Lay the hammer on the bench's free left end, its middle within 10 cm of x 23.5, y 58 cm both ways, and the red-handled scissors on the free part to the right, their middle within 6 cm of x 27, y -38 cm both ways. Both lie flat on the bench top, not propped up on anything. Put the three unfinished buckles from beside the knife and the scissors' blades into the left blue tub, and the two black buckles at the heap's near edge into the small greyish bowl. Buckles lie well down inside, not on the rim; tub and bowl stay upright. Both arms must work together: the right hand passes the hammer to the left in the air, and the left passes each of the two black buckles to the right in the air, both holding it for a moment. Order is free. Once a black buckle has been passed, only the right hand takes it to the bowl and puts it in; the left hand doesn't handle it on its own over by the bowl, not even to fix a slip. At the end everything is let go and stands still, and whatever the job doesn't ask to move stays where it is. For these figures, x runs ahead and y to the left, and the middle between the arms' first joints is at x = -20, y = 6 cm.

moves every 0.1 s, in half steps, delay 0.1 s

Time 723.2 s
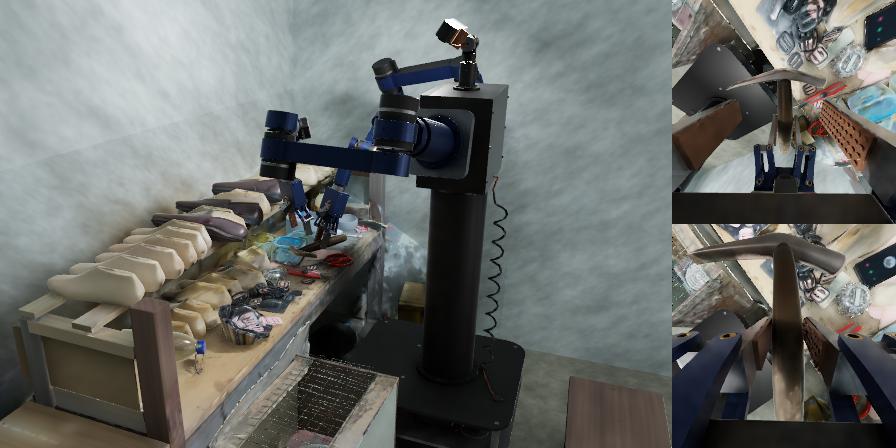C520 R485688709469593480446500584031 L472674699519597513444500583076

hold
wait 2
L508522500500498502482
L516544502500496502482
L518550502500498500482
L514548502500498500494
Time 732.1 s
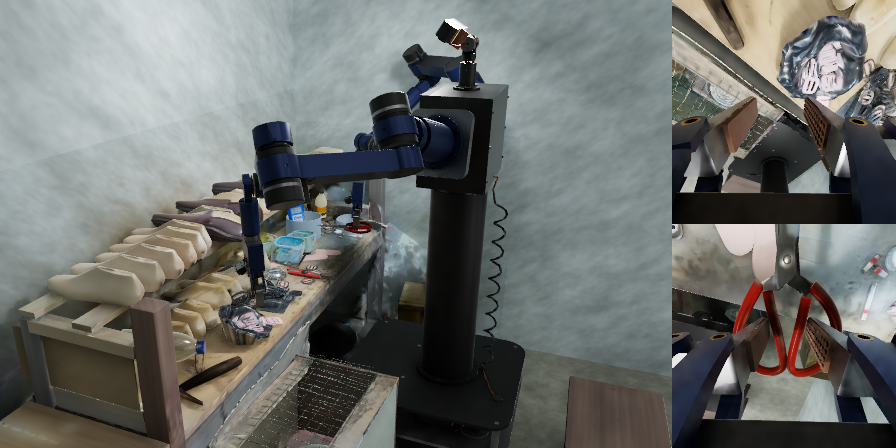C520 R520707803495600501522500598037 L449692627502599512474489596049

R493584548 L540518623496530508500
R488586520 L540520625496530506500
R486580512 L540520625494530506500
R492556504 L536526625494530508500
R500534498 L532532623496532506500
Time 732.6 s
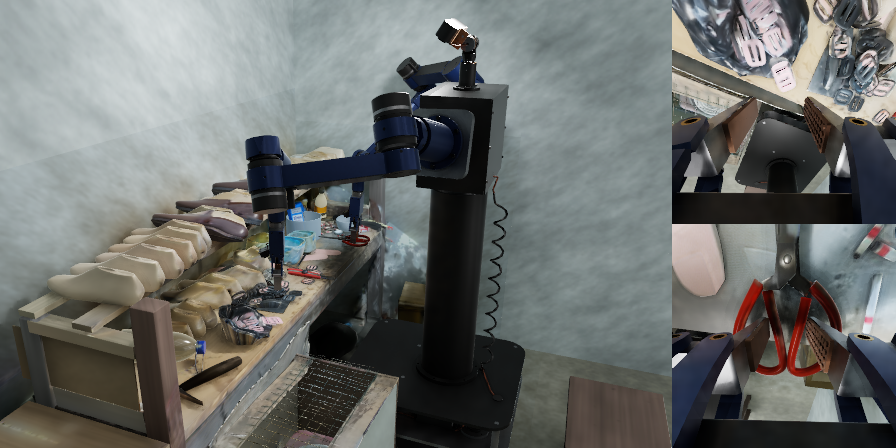C520 R517725811495600501524500597037 L457697656498600506499494600049

R502516498500500500514 L524544620496530506506
R502502498500500500511 L518552618496528506506
R500500500500500500509 L518558610494528506508
L514562602494528506505
L511564562498516502500
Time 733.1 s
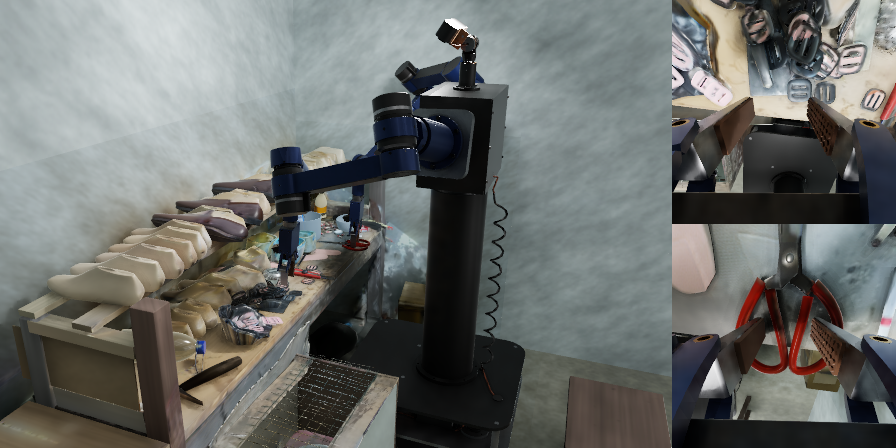C520 R517728811495600501524500597046 L460711690491600503531500595057

L508564524
L504546504
L504526500
L500510500
hold
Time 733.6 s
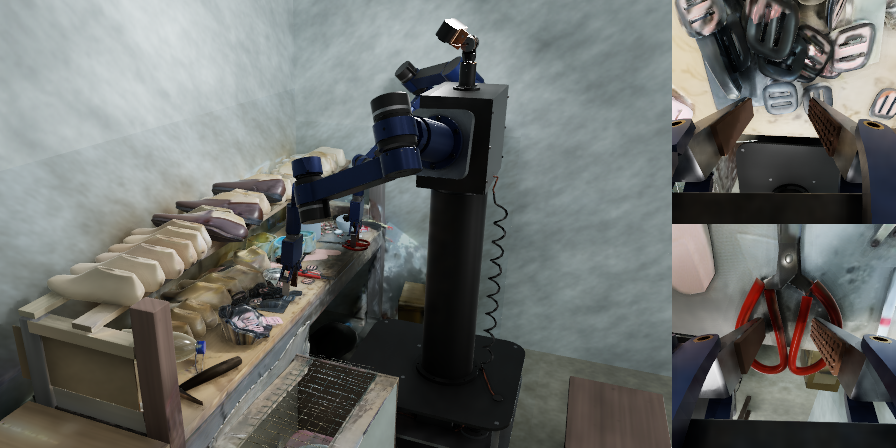C520 R517728811495600501524500597046 L461721693492600503532500595057

hold
hold
R500466500
R500434500
R480430474496520498500
R465436441492540496500
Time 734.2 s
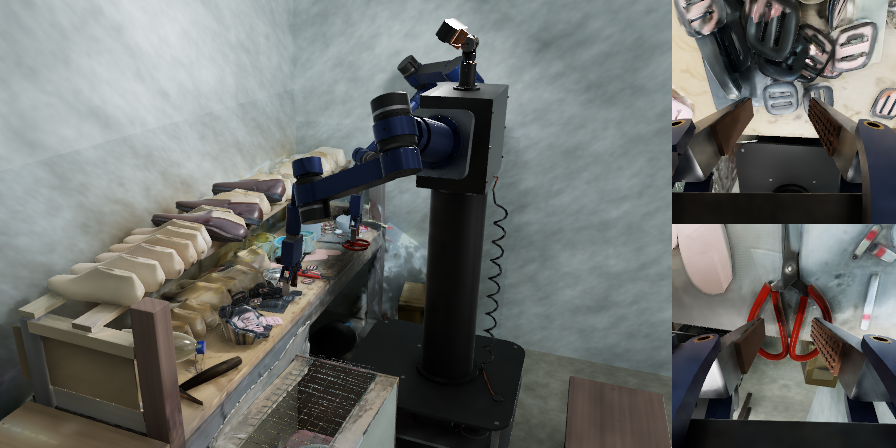C520 R516718809497600500532501595046 L461722693492600503532500595057

R449464409488554496500
R442490393484564496500
R440498385482564494500
R440500385484564494500
R440500385484566494506
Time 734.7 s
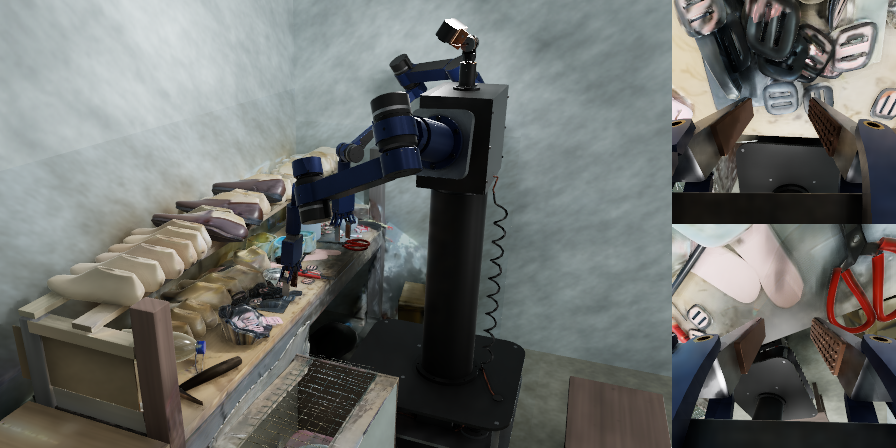C520 R502714781498599488581509558046 L461722693492600503532500595057

R442500385482566494506
R442500385484564494506
R442500385484564492500
R442500385482566494500
R444500385484566494500
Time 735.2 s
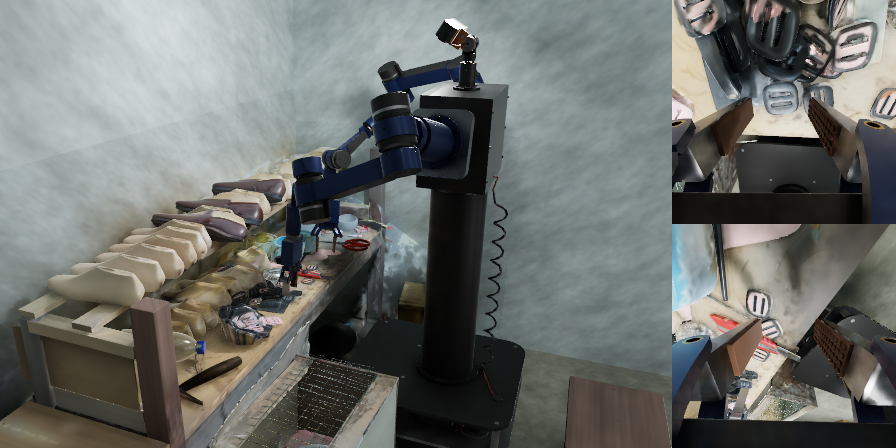C520 R487714754493597476600507499052 L461722693492600503532500595057

R448506393486562494500
R450510399486558494500
R469532431492528496500
R485552460
R494542480
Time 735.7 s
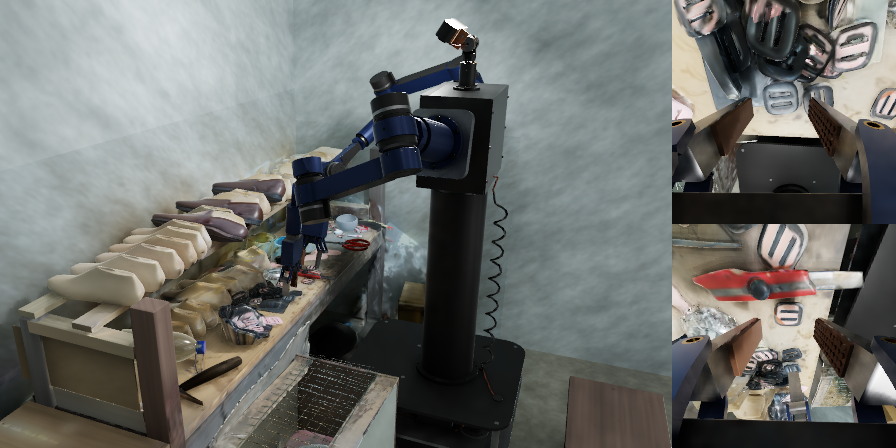C520 R474719731485594471589500455052 L461722693492600503532500595057

R500524488
R500510496
hold
hold
hold
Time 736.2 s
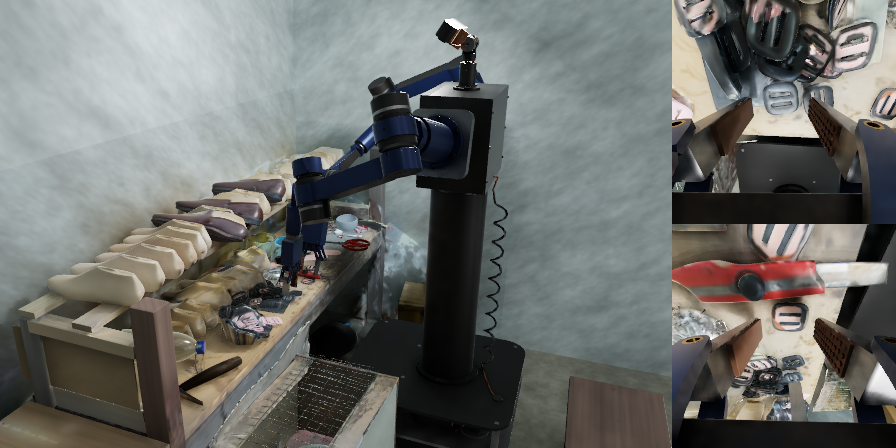C520 R474723729485594471589500455052 L461722693492600503532500595057

R498510492498500502500 L498512500
R496520484 L496524500
R498520488 L498522500
R498514492 L500516502
R498514494 L500514502
R498514494 L500514500
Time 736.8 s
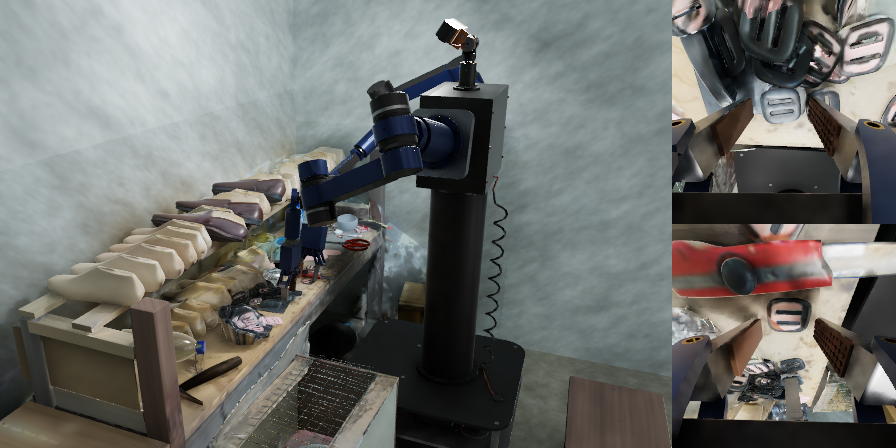C520 R473727726484594470589501455052 L460726693492600503532500595057

R500508496 L500510500
hold
R500500500498500500495 L500500500500498500495
R500500500498500500495 L500500500500500500495
R500498502500502500492 L500498500500500500492
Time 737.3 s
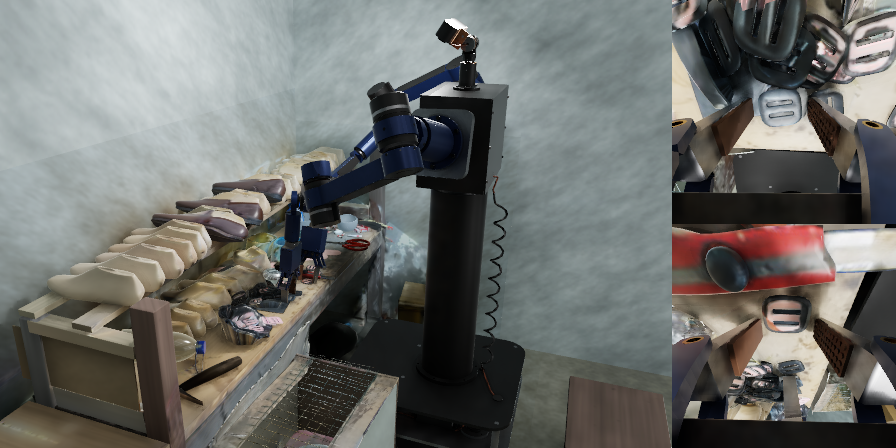C520 R473729725484594469589500455050 L460728693492600503532500595055

R500496500500500500492 L500496500500498500492
R500498500500500500492 L500498500500500500492
R500498500500500500492 L500498500500500500492
R500498500500500500495 L500498500500500500492
R500500500500500500495 L500500500500500500495
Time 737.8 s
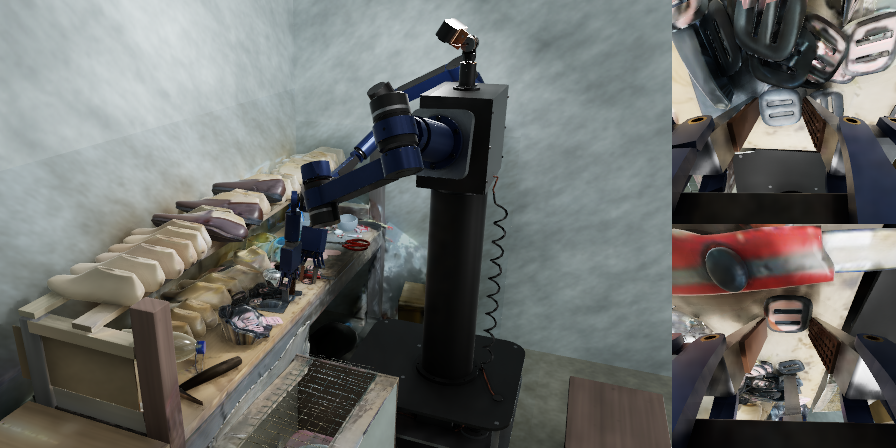C520 R473728725484594469589500455043 L460727693492600503532500595045

R500500500500500500506 L500500500500500500495
L500500500500500500506
R500470502 L504498498
R500442504 L510498496
R496444520500530504500 L508470498
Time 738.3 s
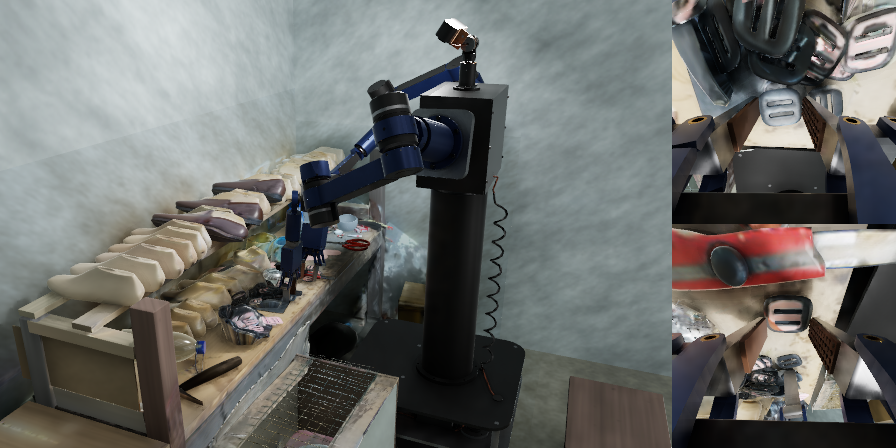C520 R474724725485594469589500455043 L461727693492600503532500595045

R496468518498536506500 L502472500
R502474522498538506500 L498464502
R500478518498536504500 L502472502
R502474524500538506500 L502478512510530506500
R500476520498538506500 L506488508510530504500
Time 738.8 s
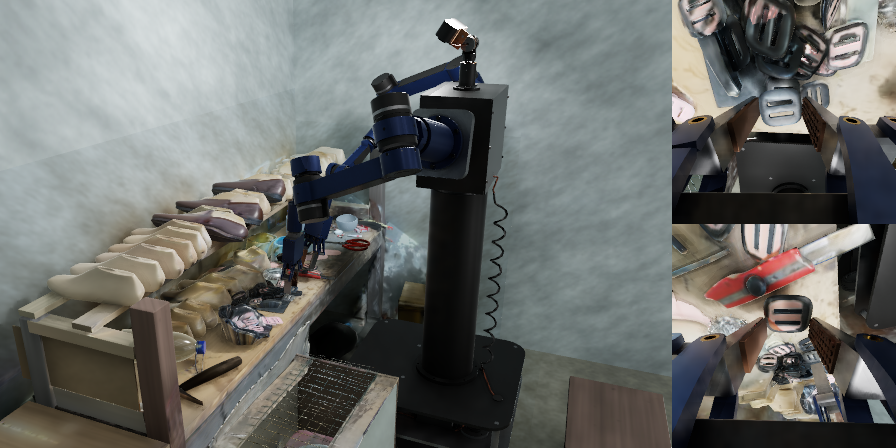C520 R472713730468592478562502421043 L462719694490599507541497591045

R502472524498544506500 L504486504510536504500
R500476522500540504500 L506488508508530504500
R498472524500546508500 L506486510512536506500
R495460542496578510500 L514476524520564510500
R489466566498566510500 L514474520520570510500
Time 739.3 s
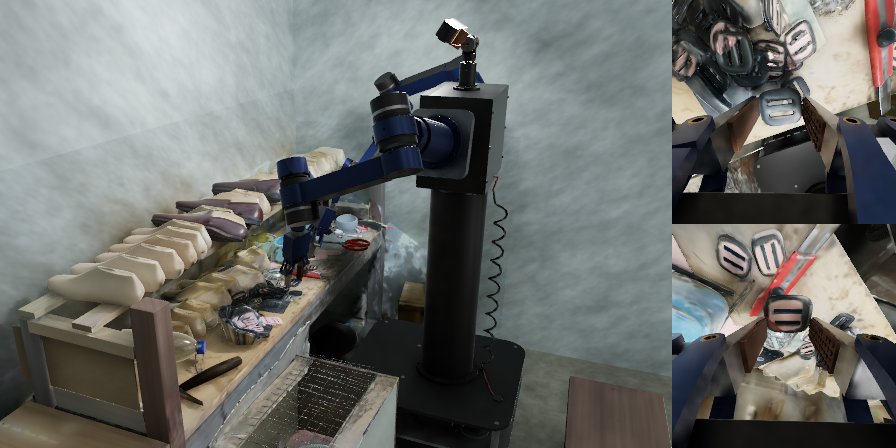C520 R472705739455589496513503401043 L465714698491597523574491566045

R477474586498550508500 L514474520520568510500
R466484607498544506500 L514474520522568510500
R462494617500540504500 L514474522522568508500
R464502599500532504500 L514476522520568508500
R467504573500524504500 L514476524520568510500
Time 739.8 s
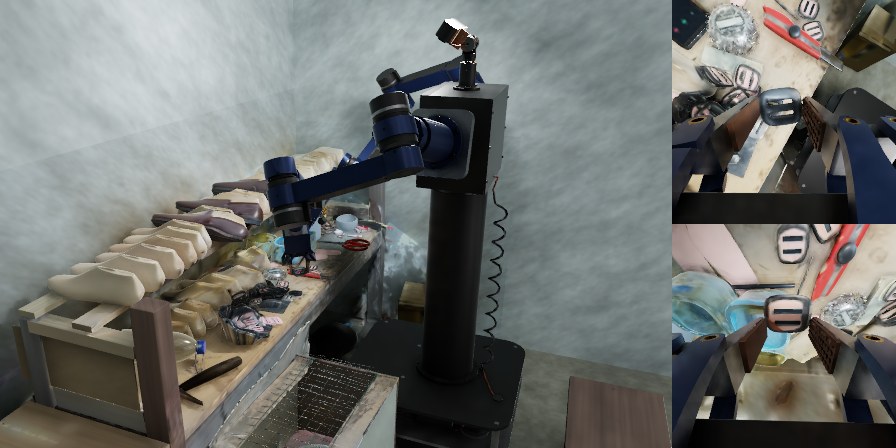C520 R464702764452587513475501403043 L470708704504590543599492506045

R467514543500512502500 L514474530520556506500
R466524519 L515474534520546504500
R476542510 L519474544518528500500
R484554506 L521476552516508494500
R492558504 L513488532508502496500
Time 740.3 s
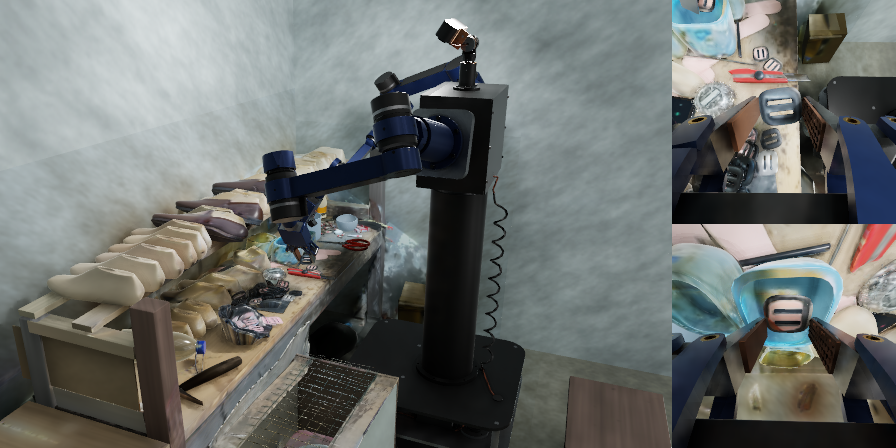C520 R456709773452586517467500406043 L475701714521581554593500463045

R494556502 L504498506
R498532500500500498514
R500508498500500498508
hold
hold
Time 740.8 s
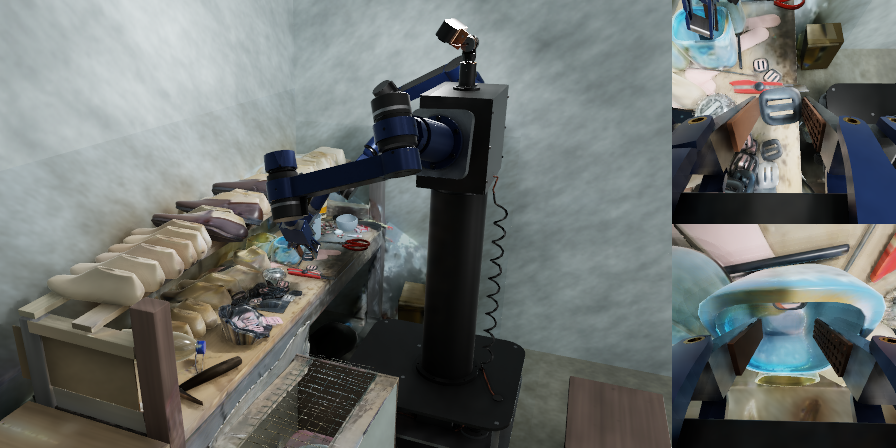C520 R455718774453587517467501406051 L476700717522580556593500462045

hold
hold
R508470496
R516442492
R544438481486498494500
R571442467472496486500
